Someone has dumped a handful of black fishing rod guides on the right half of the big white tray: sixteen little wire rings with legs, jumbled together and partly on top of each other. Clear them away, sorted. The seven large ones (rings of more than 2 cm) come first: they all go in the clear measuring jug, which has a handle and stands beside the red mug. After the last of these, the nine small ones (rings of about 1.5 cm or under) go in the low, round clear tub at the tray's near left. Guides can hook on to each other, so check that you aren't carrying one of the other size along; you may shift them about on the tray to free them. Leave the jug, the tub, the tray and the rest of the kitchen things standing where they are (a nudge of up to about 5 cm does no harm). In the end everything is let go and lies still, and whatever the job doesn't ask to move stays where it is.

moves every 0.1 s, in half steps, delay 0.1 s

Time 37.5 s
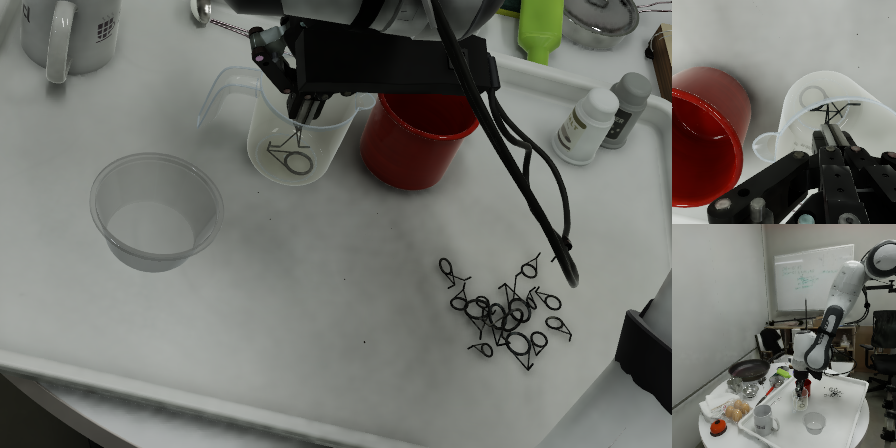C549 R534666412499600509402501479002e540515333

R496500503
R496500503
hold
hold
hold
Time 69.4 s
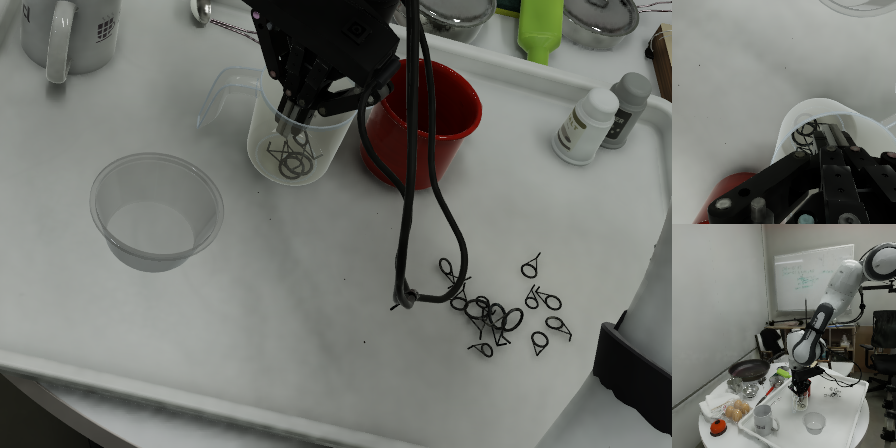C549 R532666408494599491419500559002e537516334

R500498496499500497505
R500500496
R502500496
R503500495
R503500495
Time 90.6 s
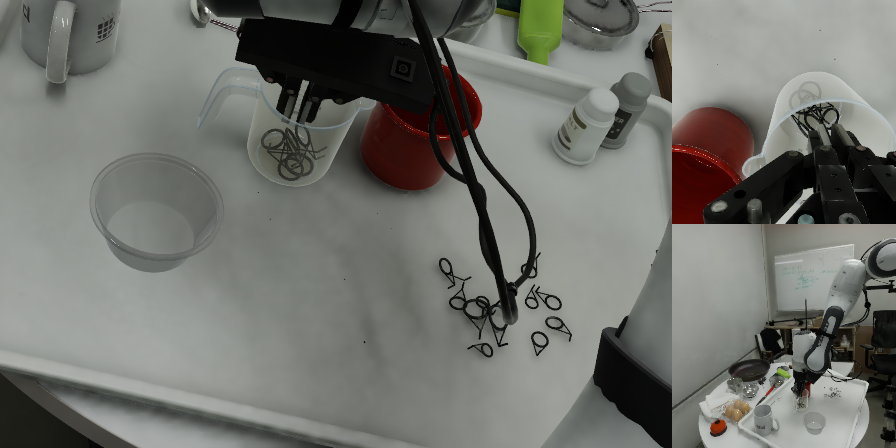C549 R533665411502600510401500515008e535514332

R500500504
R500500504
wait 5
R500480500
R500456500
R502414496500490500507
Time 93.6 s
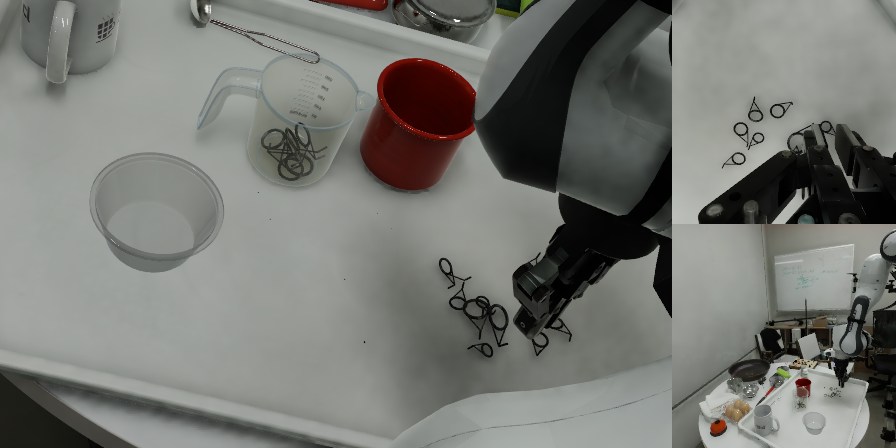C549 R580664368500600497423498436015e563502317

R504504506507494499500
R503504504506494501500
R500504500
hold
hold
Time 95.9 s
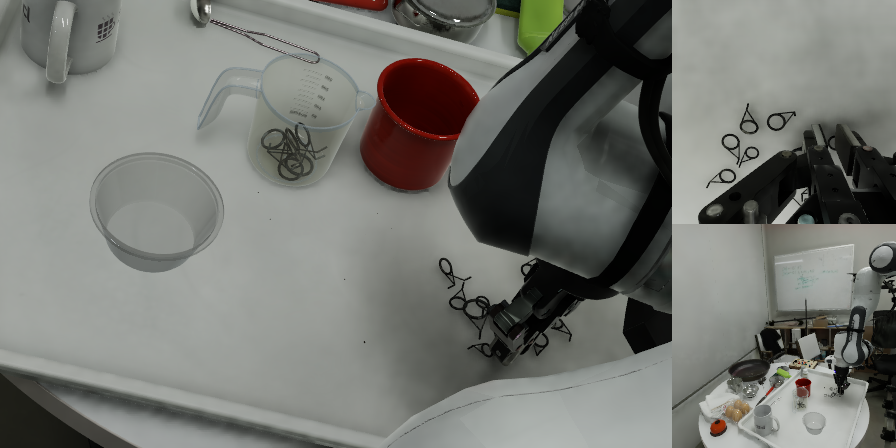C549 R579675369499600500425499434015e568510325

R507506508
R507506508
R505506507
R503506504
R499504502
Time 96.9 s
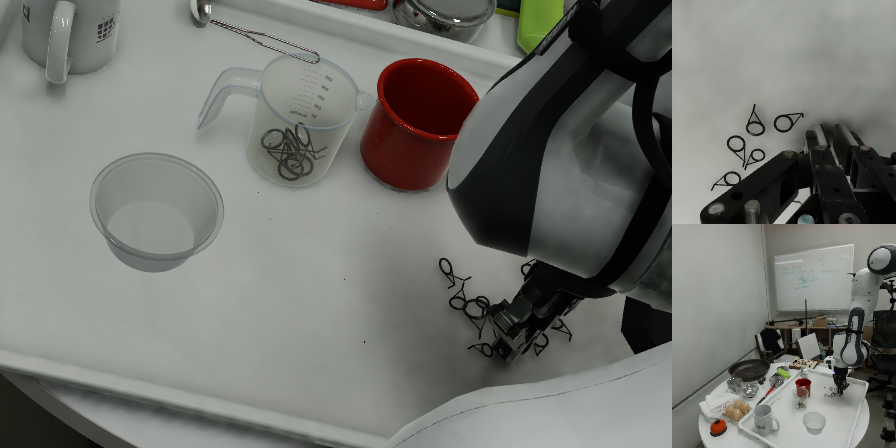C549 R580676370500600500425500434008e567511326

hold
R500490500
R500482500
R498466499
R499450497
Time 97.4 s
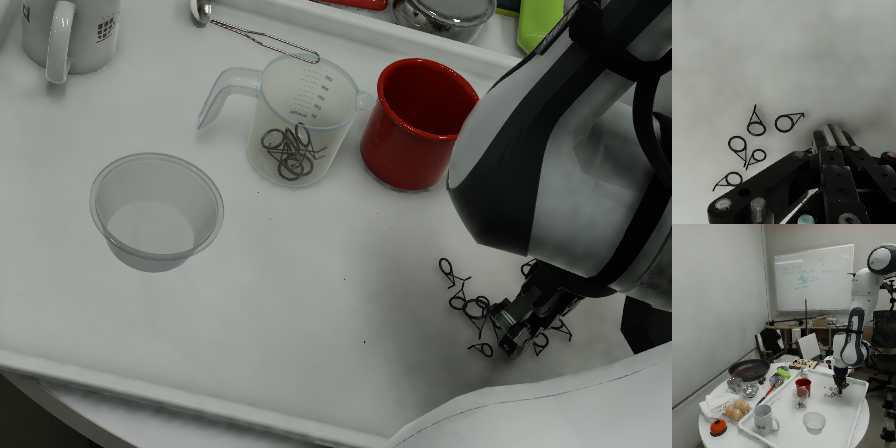C549 R581675370500600501425500434002e566510325

R490422502
R479402501
R466410505
R460428504
R459452501
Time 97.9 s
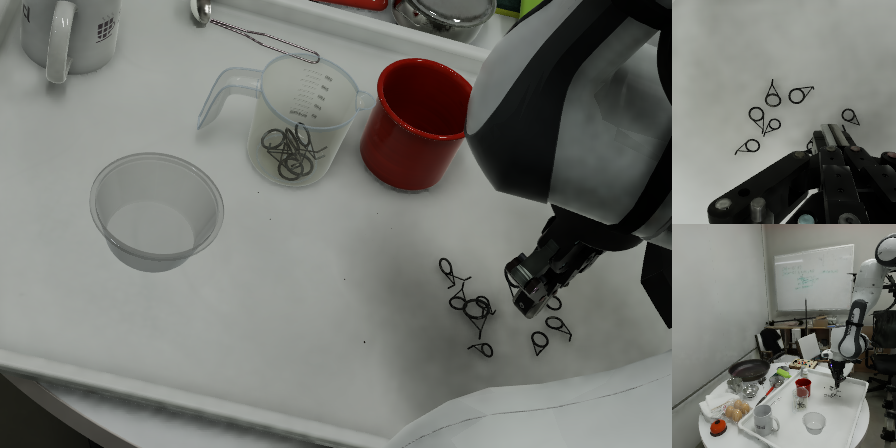C549 R579664375501600502425502434002e564504320

R463470497
R469480495
R474482493
R477482497
R479480498
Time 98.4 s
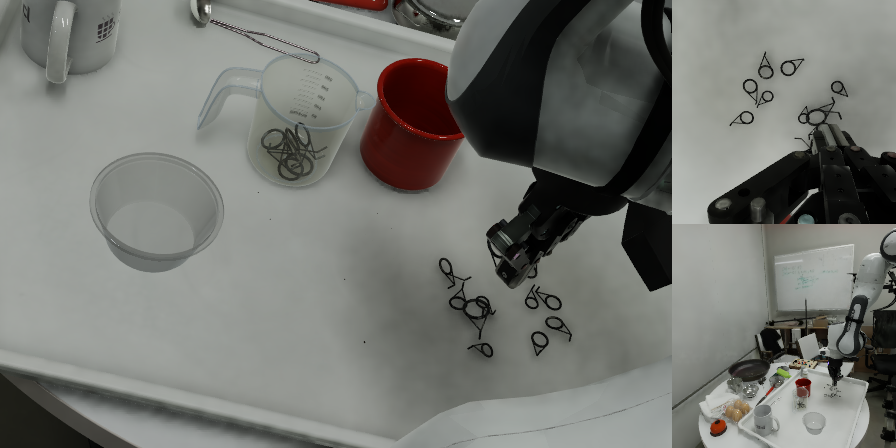C549 R575662377501600502425502434002e560502318

R479480502
R482482500
R486484497
R489486495
R493486492
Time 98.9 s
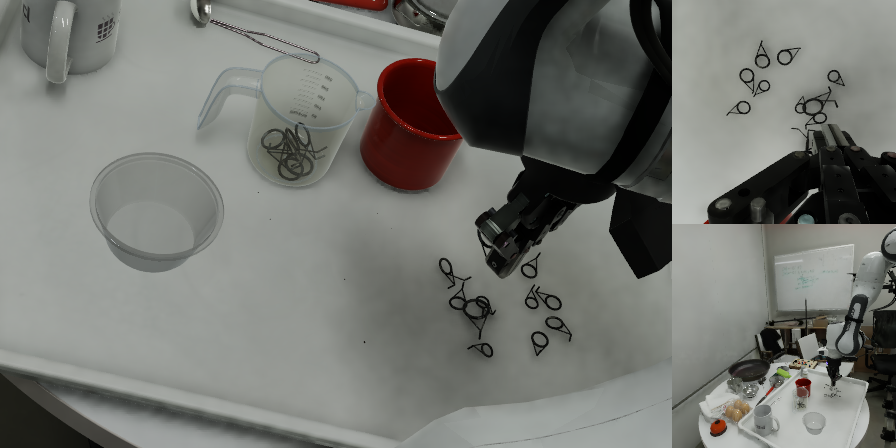C549 R573661378501600502425502434001e559501317

R493486492
R494488495
R496490495
R497496496
hold
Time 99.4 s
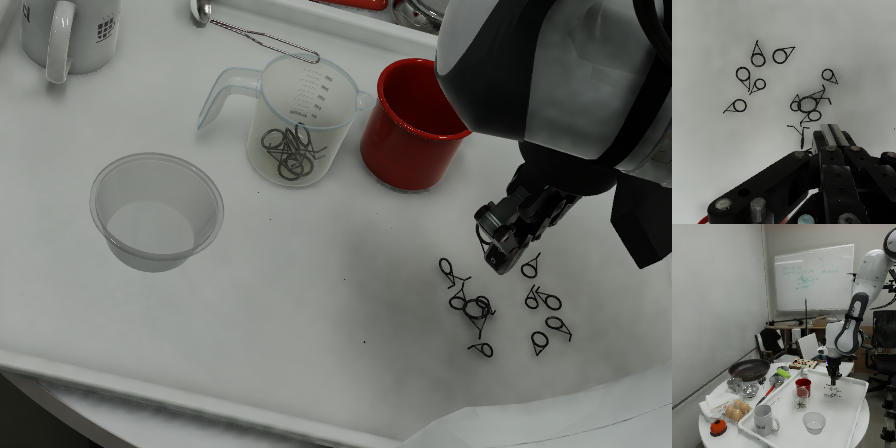C549 R572659378500600500425500434001e559500316

R502502496
R502502496
R502502496
R502502496
hold
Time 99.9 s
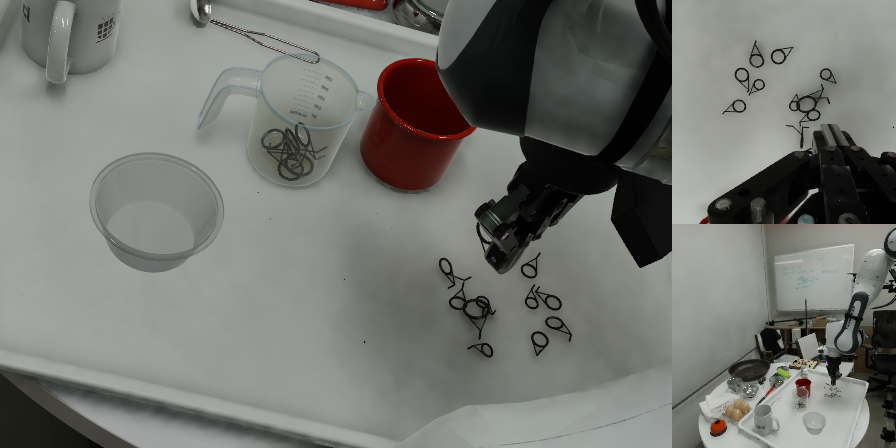C549 R572659377500600500424500435001e559500316

hold
hold
hold
hold
R483476516499496497498
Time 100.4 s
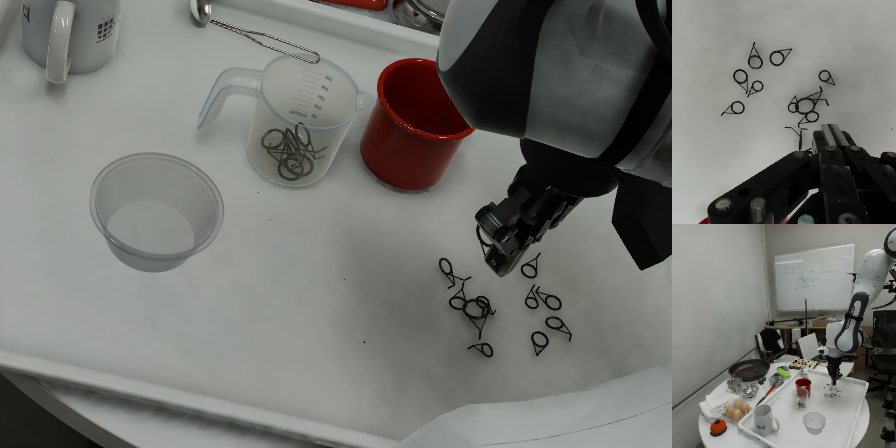C549 R572659377500600500425500434001e558500315

R466452532496494494499
R442424551493490492498
R425404567490490488499
R422414573491492486499
R428430571491494486499
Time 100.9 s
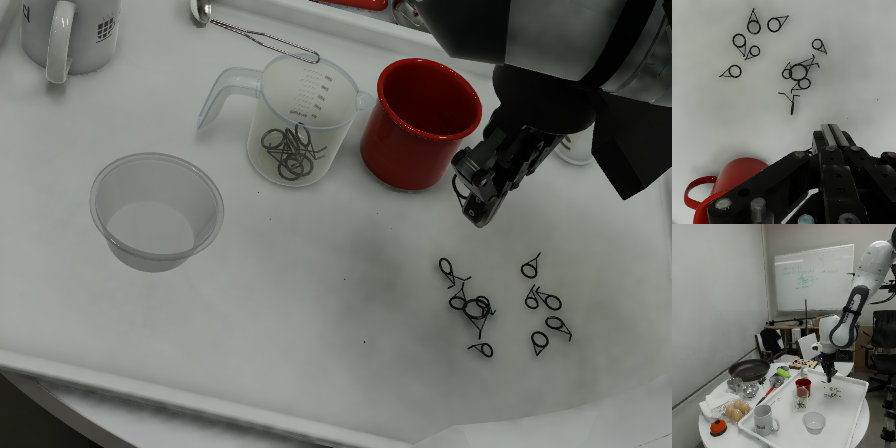C549 R562648385502600497429499429001e553497312

R438452565491494486499
R441474567491496486499
R441488571491496486499
R440500573491496486499
R436514577491496486499
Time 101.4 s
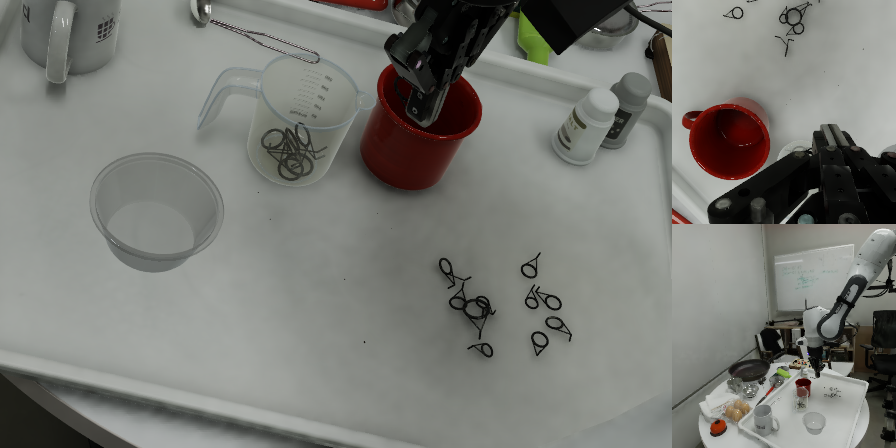C549 R548639395506600493433499426001e547497312

R437522580492496485499
R447526574494498486499
R458550564494496486499
R467572555494496486499
R483592541494498486499
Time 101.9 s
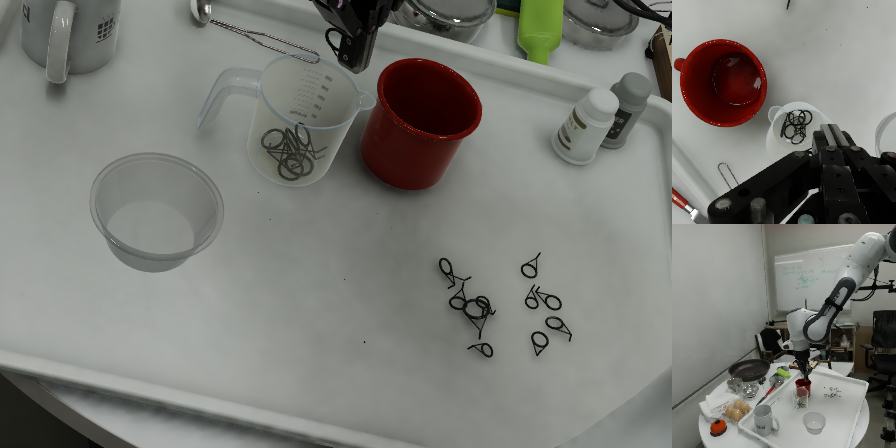C549 R537642404510599489437498422001e544502320

R496598529494498486499
R504580522497500487499
R509570522499502488499
R511558523503502490499
R510552525505502489499
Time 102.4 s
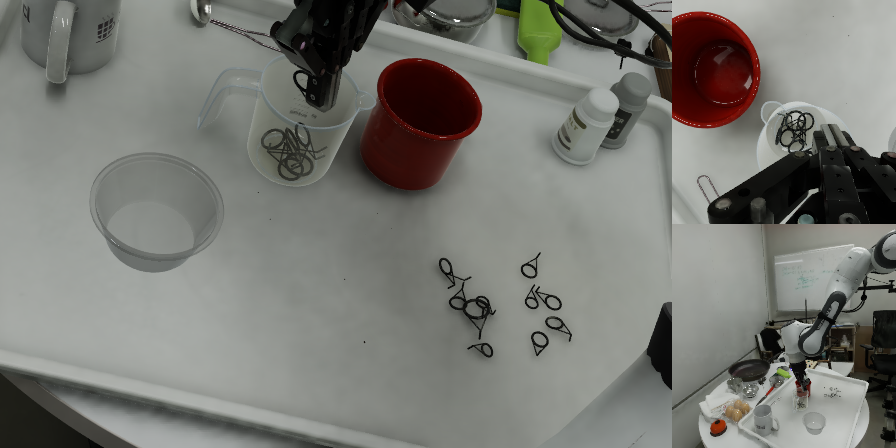C549 R535655404513598484438495421001e542510329

R508546524507502490499
R506542523507502490499
R504538522506502492499
R505538521506502492499
R507536522506502492499
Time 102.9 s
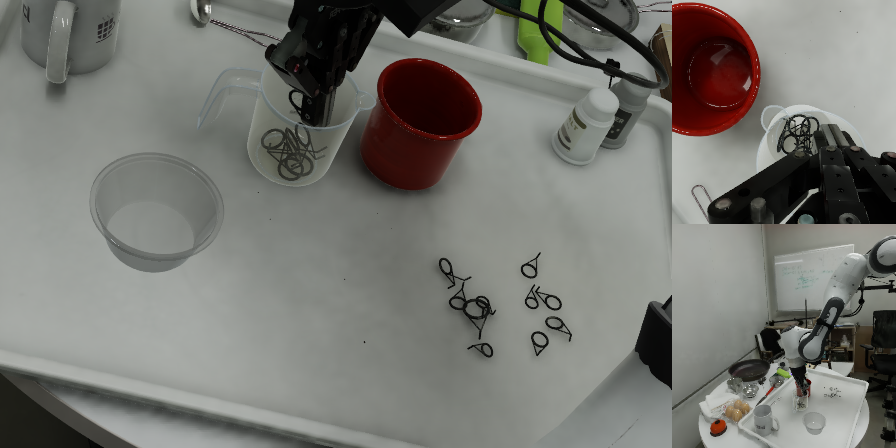C549 R536659405513598485438496421001e542513331

R507538522506502492499
R507536522506502492499
R507532522505502489499
R505526521505502489499
R505520521507502490499
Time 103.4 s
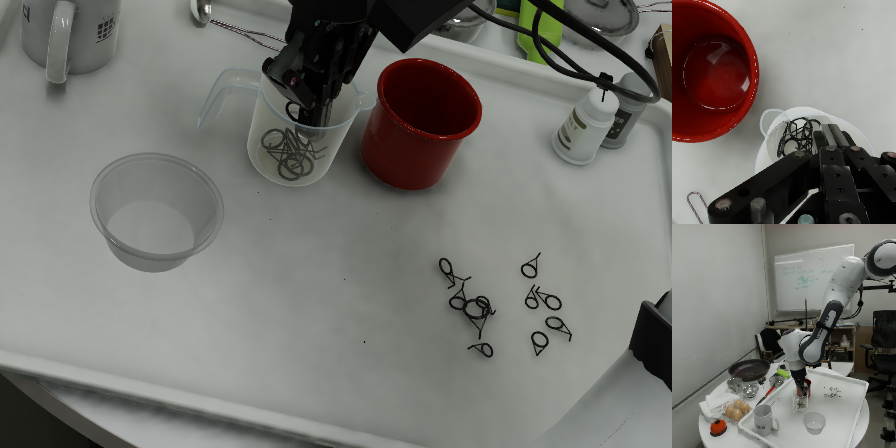C549 R536663405513598485438496422001e542515333

R505518521506502492499
R508516520506502492499
R508516520506502492499
R505516516504500493499
R501512512
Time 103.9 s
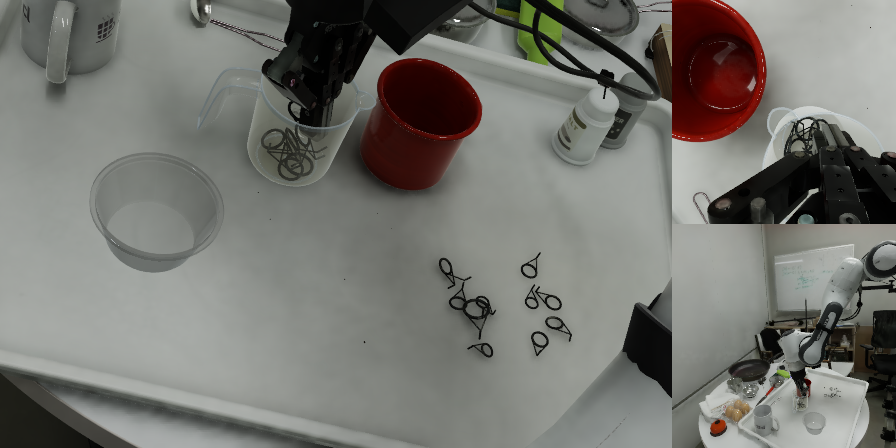C549 R537664406515598486438499422001e541516334

R499508506
R500502504
hold
R503496499
R502496496
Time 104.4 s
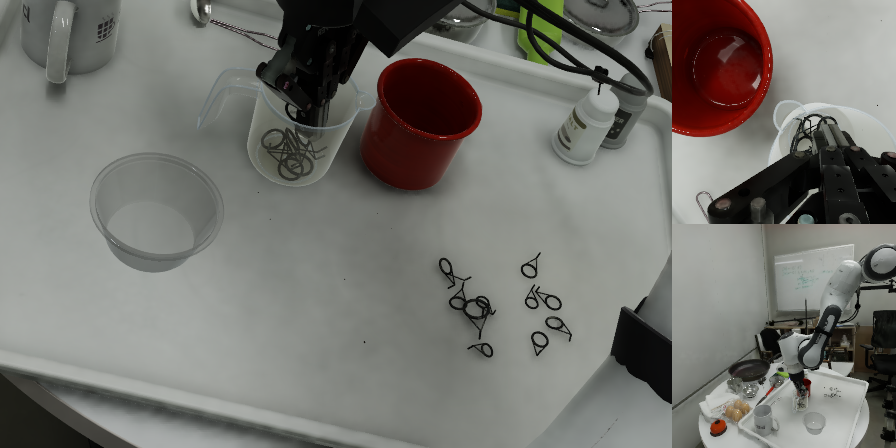C549 R536666408517598487438500422001e540517335

R500498496
R500498496
R500498496
R500498496
R500498496
R500498496
R500498496
R500498496
R500498496
R500498496
R500498496
R499496497
R499496497
R501496498
R501496498
R501496498500500500514
R500496500500500500506
R500498500
hold
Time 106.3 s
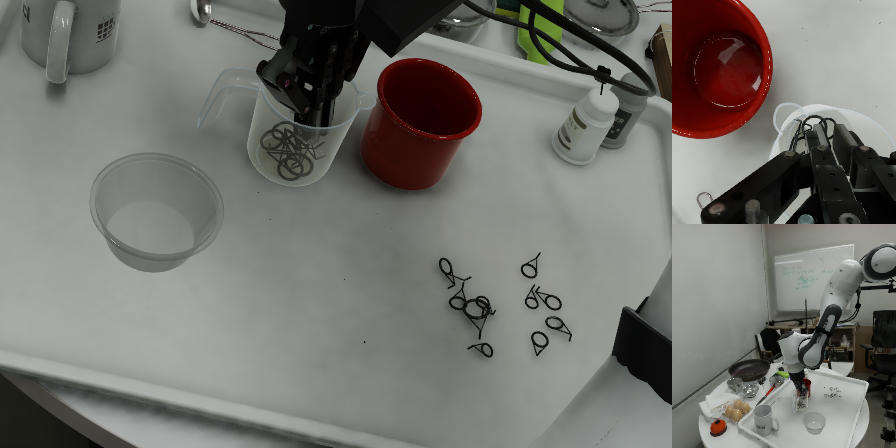C549 R537665407517598487438500422009e540517334

hold
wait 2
R500478500
R500454500
R503412495503498504509
R508378488504496505509
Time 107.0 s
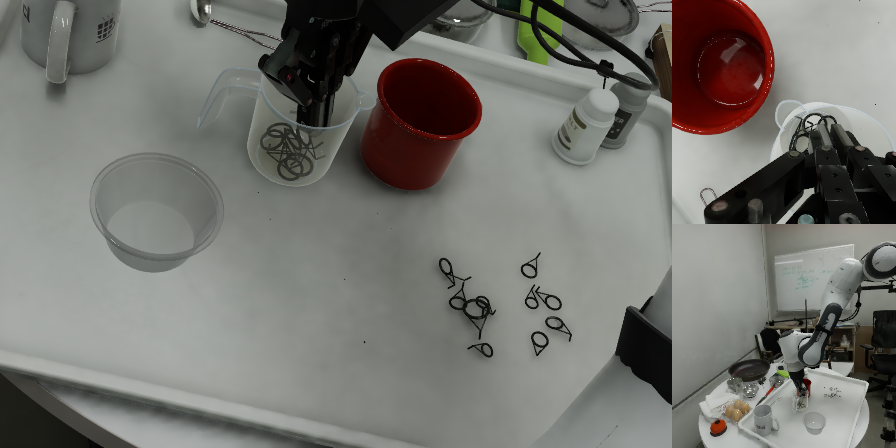C549 R536661408516598488438501422009e542513331

R545392451504492509507
R579418412505488512500
R607468379506488514500
R618506367509488518500
R615540368512488520500
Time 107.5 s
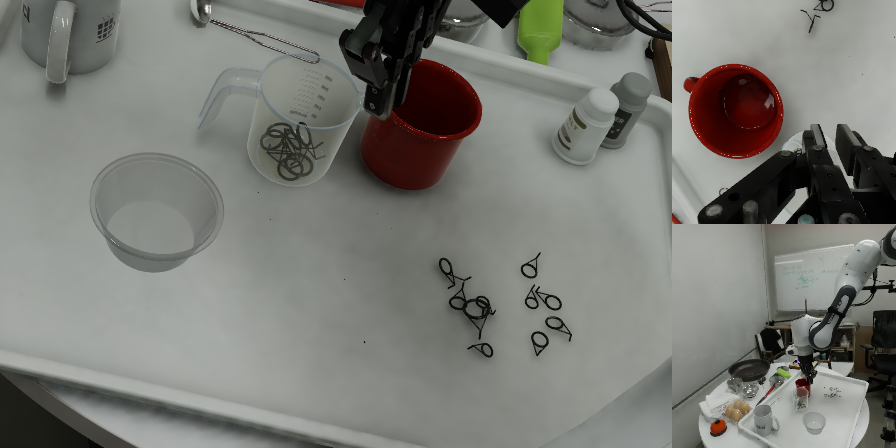C549 R551648396513599492444501417016e548502320

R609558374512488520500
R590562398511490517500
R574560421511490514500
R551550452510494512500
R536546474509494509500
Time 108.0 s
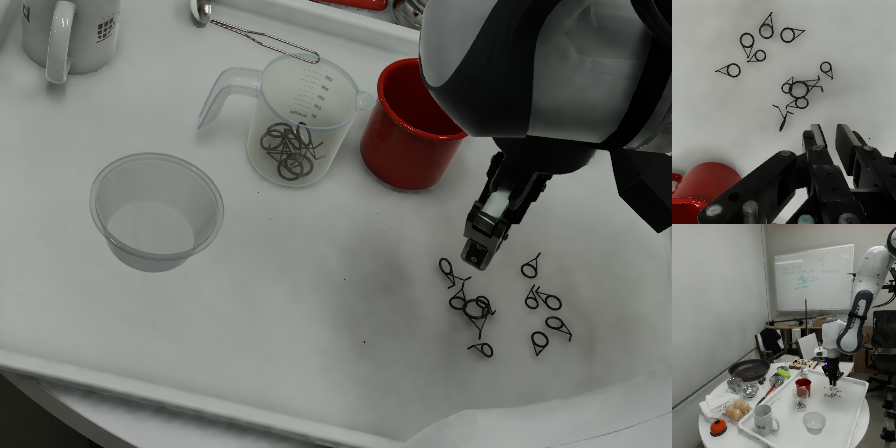C549 R570659375504600497451499413016e558500315

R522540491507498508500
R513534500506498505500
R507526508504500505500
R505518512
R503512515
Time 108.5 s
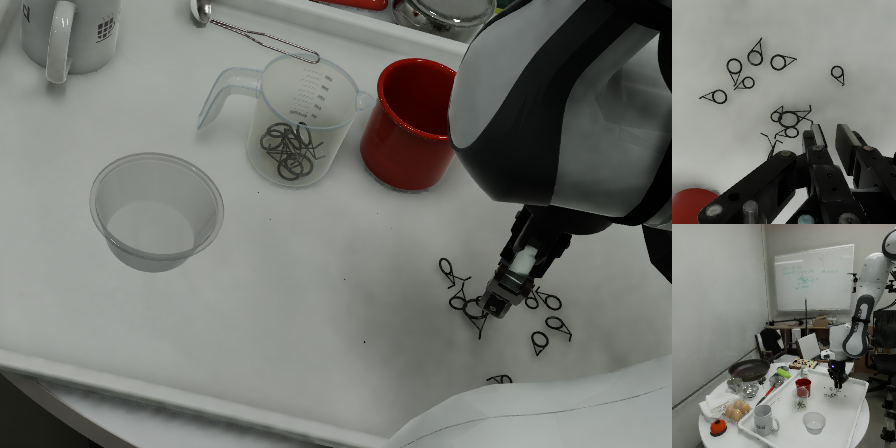C549 R572663371501600498453499412016e562501316

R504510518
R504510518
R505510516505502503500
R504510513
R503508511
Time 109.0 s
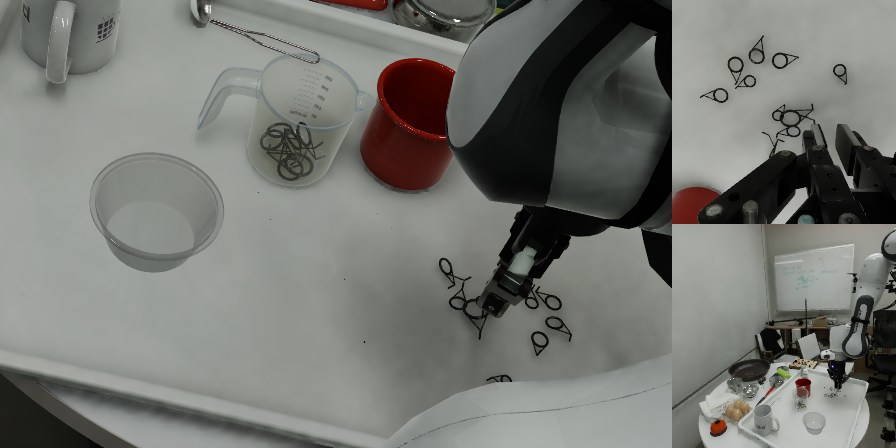C549 R572663372500600500452500412016e563502317

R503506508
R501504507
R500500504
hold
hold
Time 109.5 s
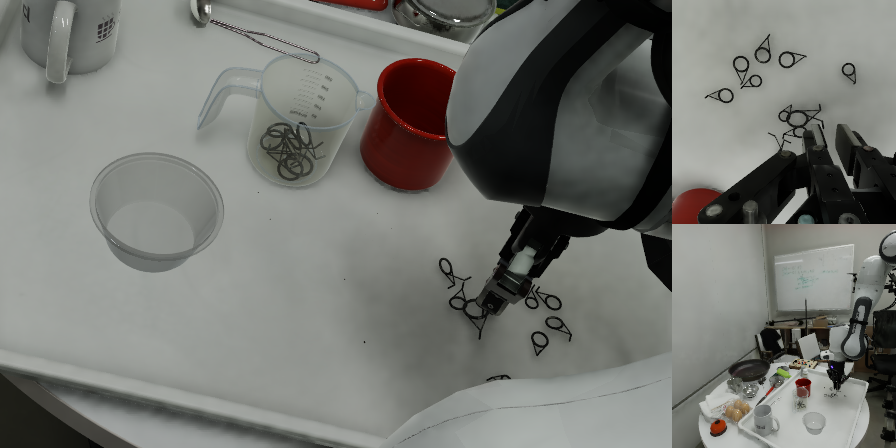C549 R573664373500600500452500412016e564503318

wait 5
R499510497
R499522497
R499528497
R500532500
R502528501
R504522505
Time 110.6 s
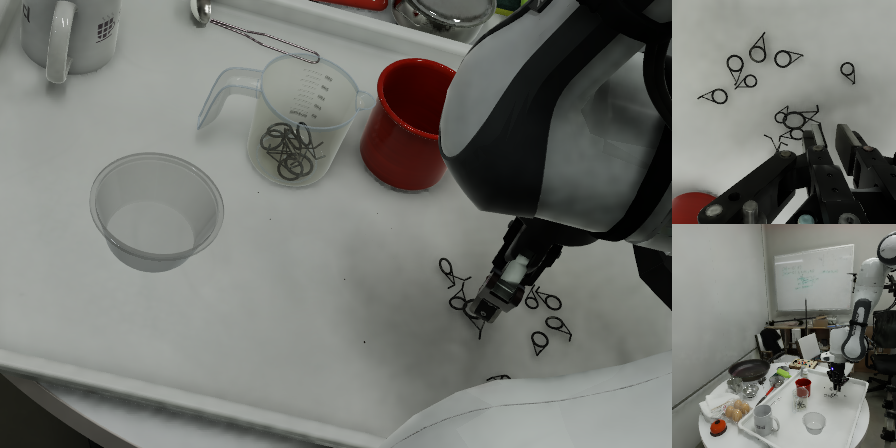C549 R572667372499600500452500412016e564505320

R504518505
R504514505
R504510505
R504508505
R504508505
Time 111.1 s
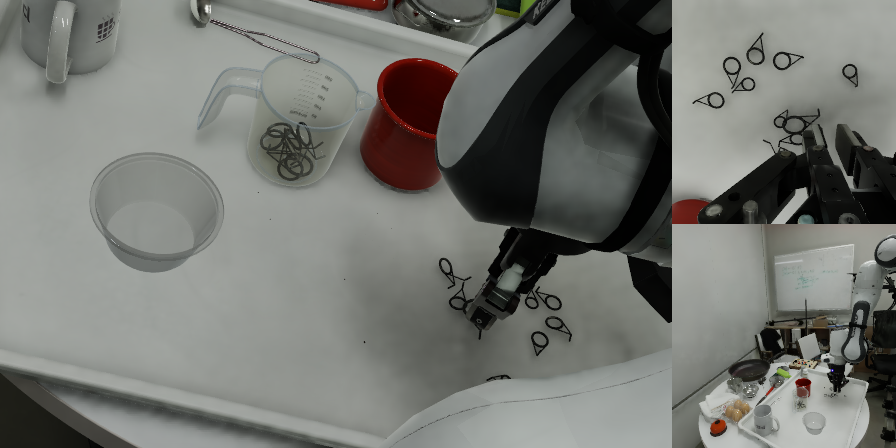C549 R572669373498600500452499412016e565506321

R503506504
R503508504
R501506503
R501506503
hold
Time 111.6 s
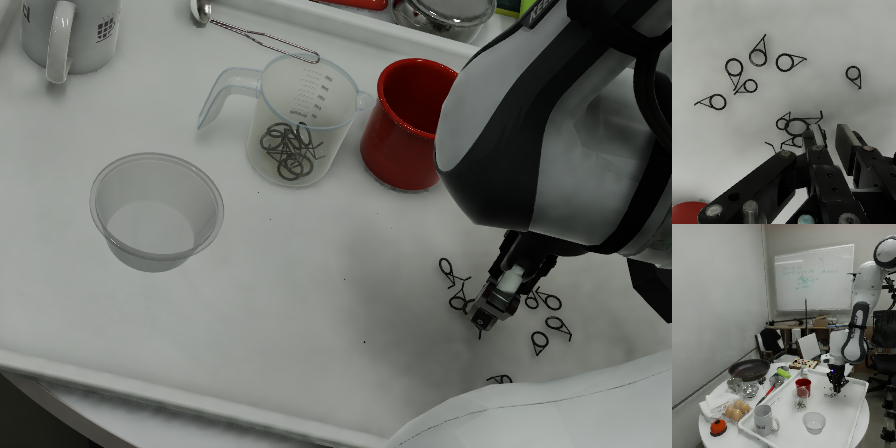C549 R573670373499600500452500412016e565507322

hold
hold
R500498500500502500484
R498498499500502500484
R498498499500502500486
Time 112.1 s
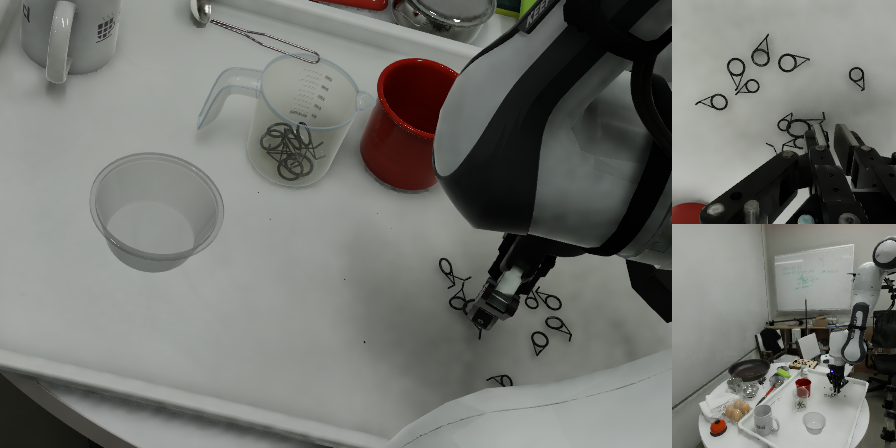C549 R573670373500600500453500412004e564507323

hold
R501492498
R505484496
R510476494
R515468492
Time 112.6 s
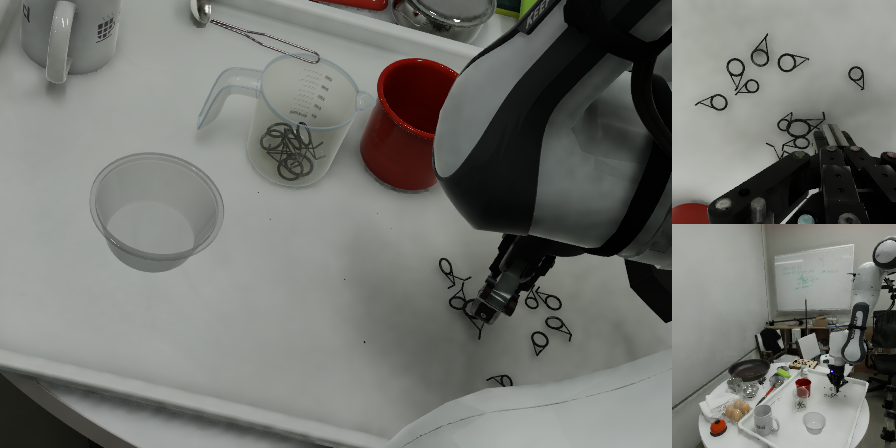C549 R573670373500600500452500412001e564506322

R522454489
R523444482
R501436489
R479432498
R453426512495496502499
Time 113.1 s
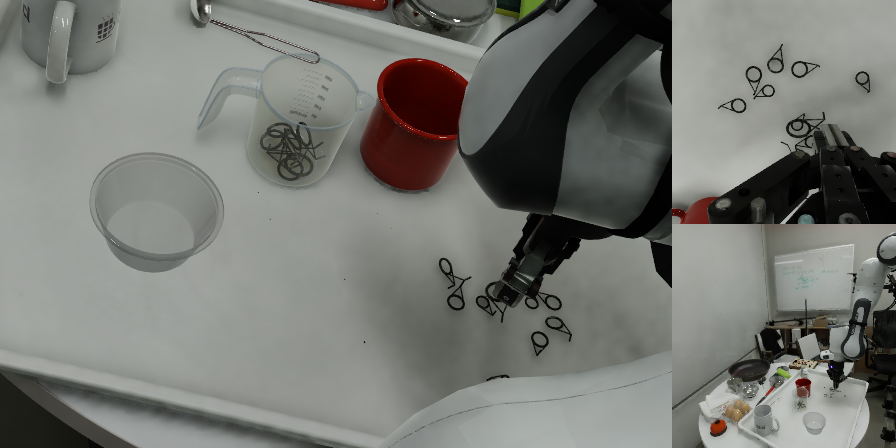C549 R575664376501600502451502413001e564503318

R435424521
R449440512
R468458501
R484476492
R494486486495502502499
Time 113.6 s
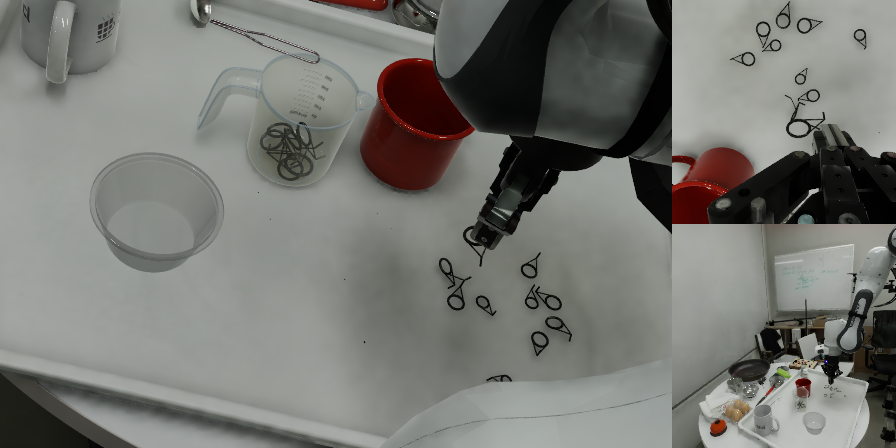C549 R568655380501600502452502412001e560499313

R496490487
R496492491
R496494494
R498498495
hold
